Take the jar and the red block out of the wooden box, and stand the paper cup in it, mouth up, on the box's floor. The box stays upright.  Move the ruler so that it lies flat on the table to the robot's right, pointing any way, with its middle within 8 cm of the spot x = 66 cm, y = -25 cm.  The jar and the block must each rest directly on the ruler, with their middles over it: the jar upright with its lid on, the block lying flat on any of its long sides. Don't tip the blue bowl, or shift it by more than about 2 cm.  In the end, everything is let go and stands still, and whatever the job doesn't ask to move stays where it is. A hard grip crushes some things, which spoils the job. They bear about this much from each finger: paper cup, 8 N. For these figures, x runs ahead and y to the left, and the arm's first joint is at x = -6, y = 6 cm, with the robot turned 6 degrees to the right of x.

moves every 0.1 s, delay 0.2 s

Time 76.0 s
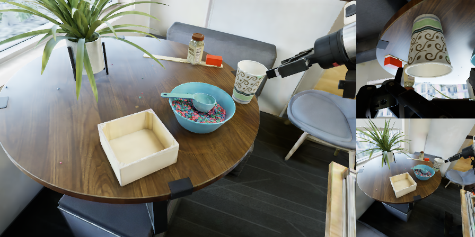C542 R574574391448570549431500428088e679487288

hold
R497506503
R496512505
R491526510
R487538514
R487535513
R483536517
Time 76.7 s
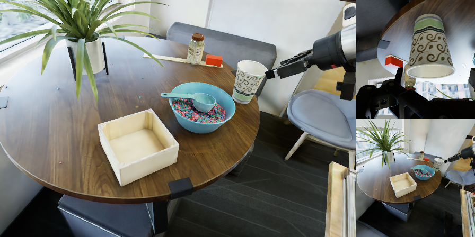C542 R573576392448569550430500428088e677486291

R478534521
R477527521
R478524520500497497500
R482520518501497497500
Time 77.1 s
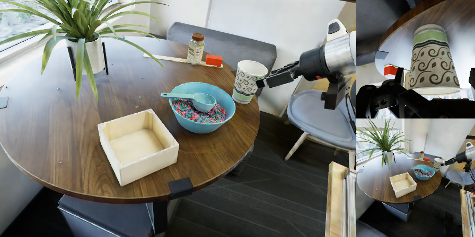C542 R571585395448570550429498429088e669483303

R484516516501498498500
R488511512501498499494
R490508508500498499494
R492505506
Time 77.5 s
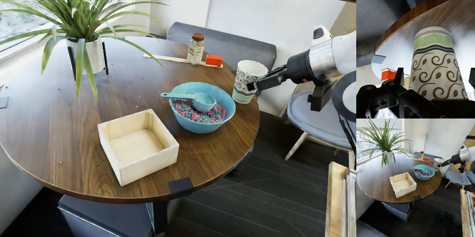C542 R567590399449570550430499429087e662482312

R493503505
R494502504
R494503504
R495503504
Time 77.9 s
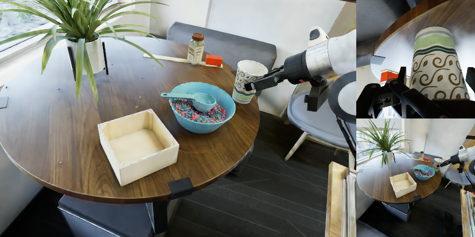C542 R566591399449570549430500428082e660482314

R496503503
R498502502
hold
R498497501
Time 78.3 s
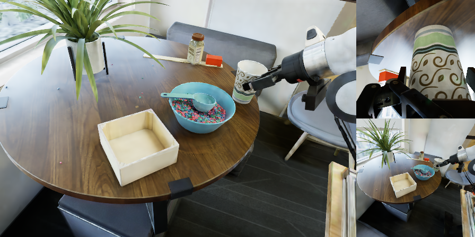C542 R565592400449571549431500427082e659482315

R497494502
R496491504
R495490505
R496486504
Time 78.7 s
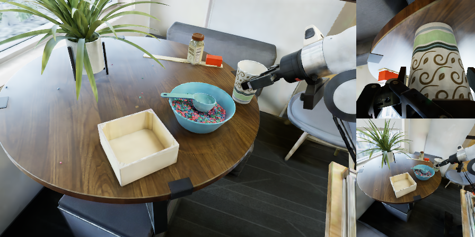C542 R564591401448570549431500427082e658482315

R497483503
R500471501
R503459500
R506457498
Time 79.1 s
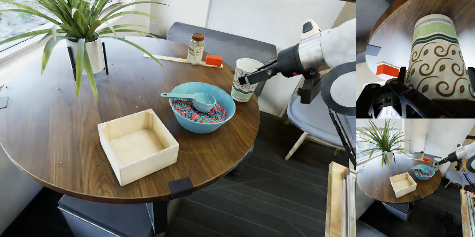C542 R561588403448570549431500427082e658482314

R509459496
R511473495
R512485494
R511494495
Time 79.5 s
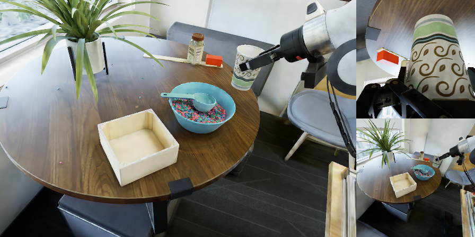C542 R560578404447570549431499428082e662482308

R510499495
R509500495
R509500495
R508499496
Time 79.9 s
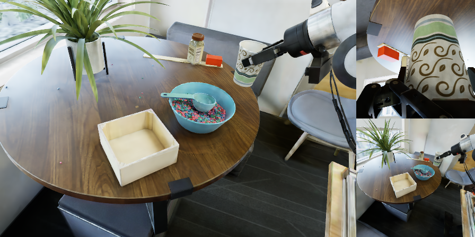C542 R560575404447570549431499428082e664482305

R507498496
R505499497
R503499498
hold
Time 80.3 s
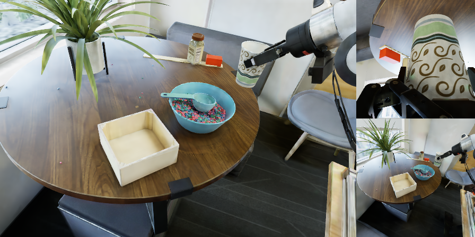C542 R562575403449571549431500427082e665482303

hold
hold
R499501501
R499501501
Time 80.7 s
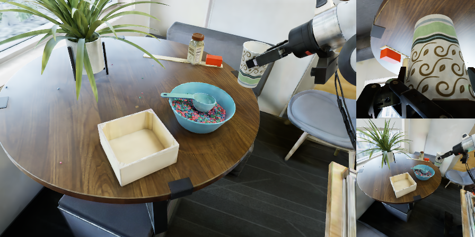C542 R563575402449571549431500427082e666482302

R499501501
R499501501
R499501501
R499501501
R499501501
R499501501
R499501501
R499501501
R499501501
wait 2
R498499501
R498499501
R498498501
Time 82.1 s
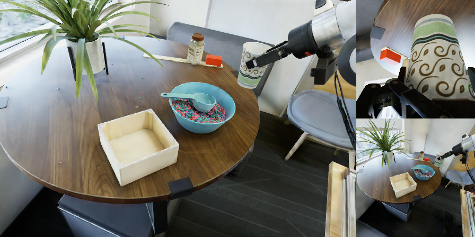C542 R563575402449571548431500427082e665482302

R492496498
R485493495
R474489488500499500500
R466486482
R462486480499499500500
R460485478
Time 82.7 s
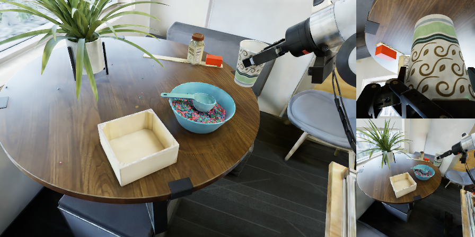C542 R558573400448570549432500426082e664482301

R460486479499499499500
R461486479
R470490485499499498500
R470490485
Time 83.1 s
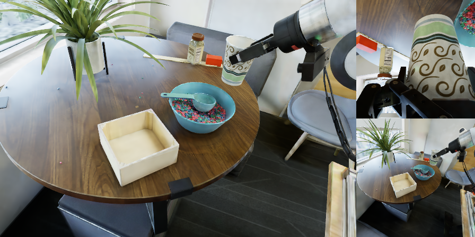C542 R546568393446570547434499425082e660483297

R469490484500499498500
R465489480500499498500
R471492483
R470492482500499499500
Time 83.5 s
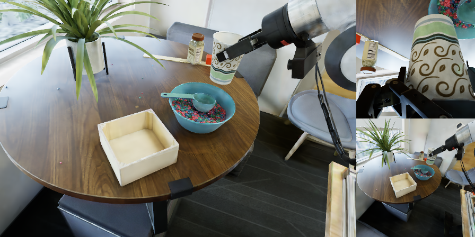C542 R536564387445570546435499424082e656483294

R469492481500499498500
R465491478500499498500
R471493482
R471493481500499498500
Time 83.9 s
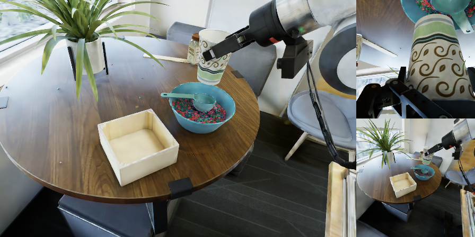C542 R527561380444569545437499422082e652484293

R471494480500499498500
R467493476500498498500
R473495480
R472496478500499498500
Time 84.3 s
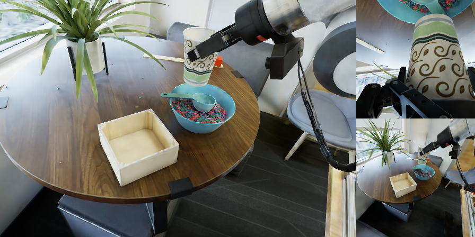C542 R517559373443570543439499420082e649484291

R472498476500499498500
R469498471500498498500
R475499477
R476502475500499499500
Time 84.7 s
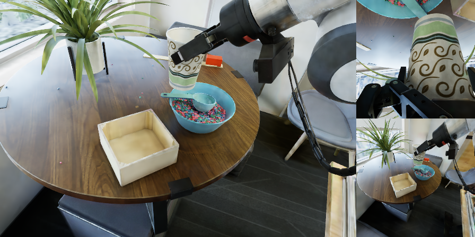C542 R509557364441570541442499419082e646485291

R476505474500499499500
R473508469501499498500
R478507475
R479513477501499498500
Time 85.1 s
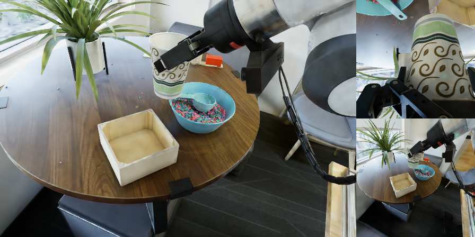C542 R501557355440570539445499417082e643486291

R480520478501499498500
R478527476501498499500
R482522482
R485527486501498500500
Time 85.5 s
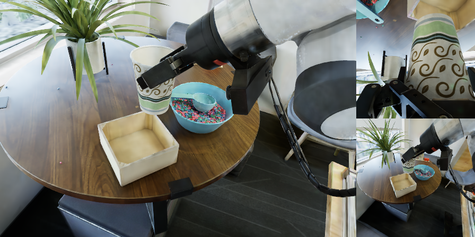C542 R494561346440571537447499415082e638487290

R487532490
R487538491501498501500
R489534493
R493532497502499501500
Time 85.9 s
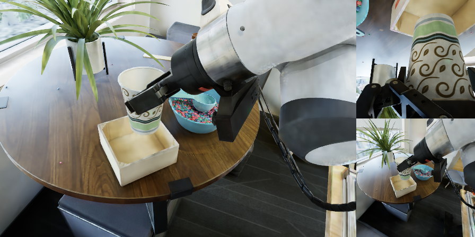C542 R490570340439572535449499414082e633488290

R496530500503499501500
R498529502503499501500
R499527502503500501500
R499524503503500500500
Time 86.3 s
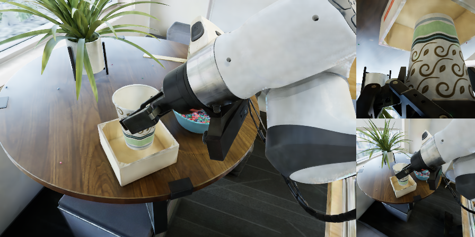C542 R488578338438572532452498413082e628490290

R498520502503500501500
R498517502
R499517503
R499517503
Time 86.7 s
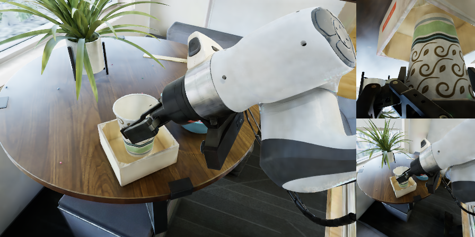C542 R488583338438572532452499412082e625491290

R499518503
R499516503
R499513502
R499511502
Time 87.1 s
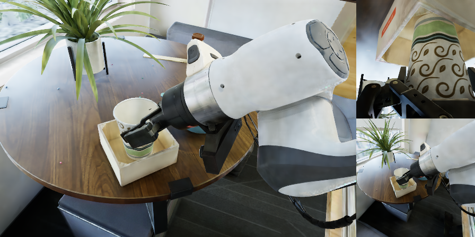C542 R488586338438571532453499412082e624492290

R499509502
R499508502
R499508502
R499508502
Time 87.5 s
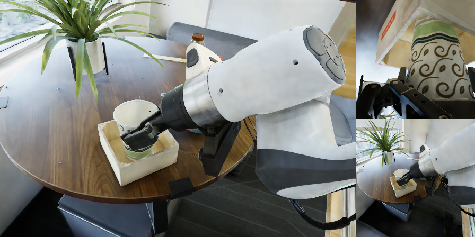C542 R488587338438571533453499412082e623493289

R500507502
R500505501
R500502501
hold
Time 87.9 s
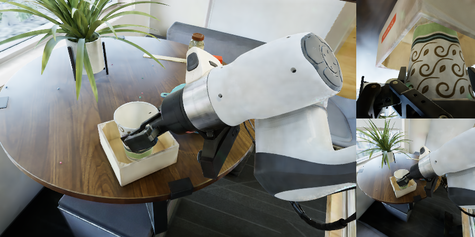C542 R488588338438571534452499412082e622494288

hold
hold
hold
hold
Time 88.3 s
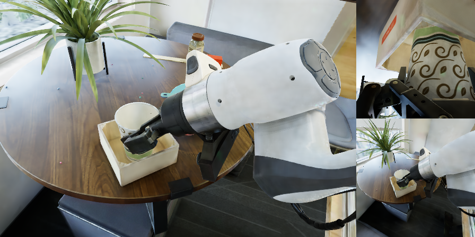C542 R488589338437570535452500412082e621494287

hold
hold
R500498499499500499506
R500499499499500499506
R500499499499500499505
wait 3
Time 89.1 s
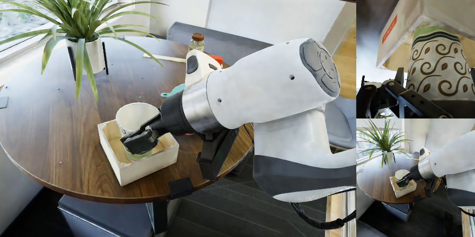C542 R488589338437570534452500412088e621494287

hold
hold
hold
hold
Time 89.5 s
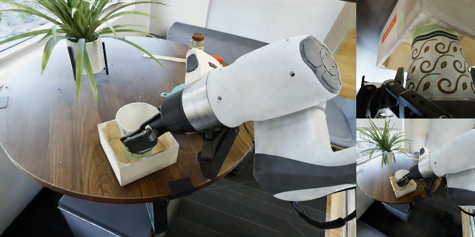C542 R488589338438570534452500412088e621494288

R504497497
R509494494
R521483487
R534473481
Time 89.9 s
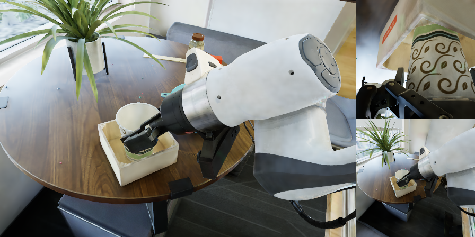C542 R488588338438571534452500413088e623493288

R538463478
R537457478
R528464484
R521472490
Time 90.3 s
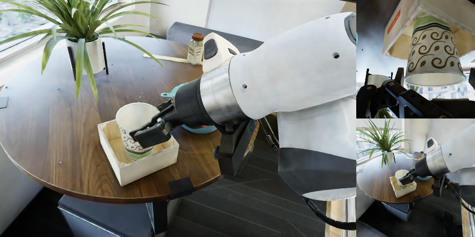C542 R494579335438570535451501413088e632491285

R514486495
R510494498
R508499499
R507499499
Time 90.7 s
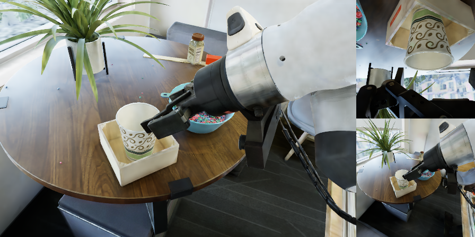C542 R499570332438571534452500412088e641488285

R506499499
R505498498
R503498499
R502498500
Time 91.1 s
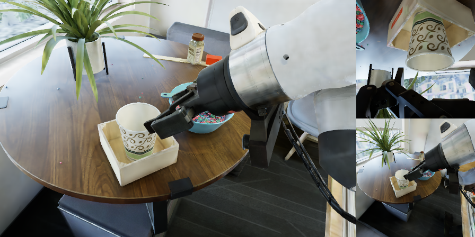C542 R500571331439571534452500412088e642487285

R501498501
R500498501
R500498501
R500498501
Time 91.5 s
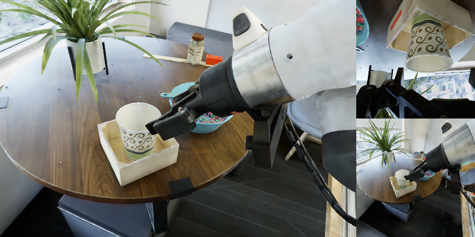C542 R500571331439572533452499412088e643487285

R500498501
hold
hold
hold
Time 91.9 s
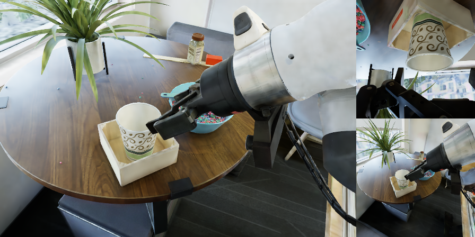C542 R501570331438571534452500412088e643487284

hold
hold
hold
hold
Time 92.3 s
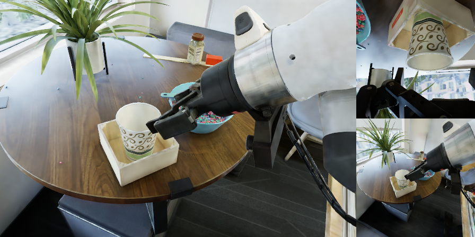C542 R501570331438571534452500412088e644487284

hold
hold
hold
hold
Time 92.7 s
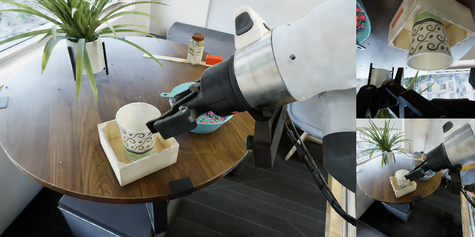C542 R501570331438571534452500412088e644487284

hold
hold
hold
hold
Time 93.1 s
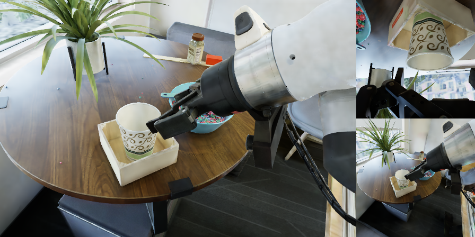C542 R501570331438571534452500412088e644487284

done
